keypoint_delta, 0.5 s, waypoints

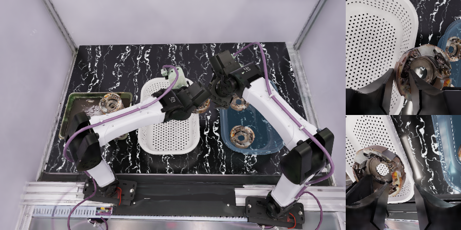R 104 756 460, -16 90 41, 88 32 -36, 41. L 14 773 477, 2 64 77, 94 -27 20, 27. Camera 973, -4 88 48, 100 4 0

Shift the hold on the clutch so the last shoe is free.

R494524511491496504500501505 L500501500474507494525492505
